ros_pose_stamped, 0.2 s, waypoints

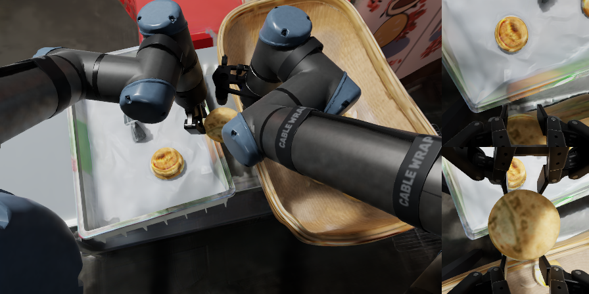R 461 -72 238, 0 16 -99, 100 -9 -1, 48. L 471 34 239, -3 -15 -99, 100 -9 -2, 45. Camera 72 -11 894, 45 0 -89, -2 -100 -1
right_pose: {position: {x: 0.4608, y: -0.0715, z: 0.2382}, orientation: {x: -0.735, y: -0.673, z: -0.053, w: 0.057}}
right_gripper: {position: 0.0478}
left_pose: {position: {x: 0.4710, y: 0.0339, z: 0.2387}, orientation: {x: 0.736, y: 0.673, z: -0.064, w: 0.044}}
left_gripper: {position: 0.0447}

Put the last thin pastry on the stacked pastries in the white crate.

right_pose: {position: {x: 0.4603, y: -0.0466, z: 0.2332}, orientation: {x: -0.734, y: -0.674, z: -0.055, w: 0.058}}
right_gripper: {position: 0.0482}
left_pose: {position: {x: 0.4694, y: 0.0565, z: 0.2339}, orientation: {x: 0.736, y: 0.672, z: -0.062, w: 0.049}}
left_gripper: {position: 0.0446}
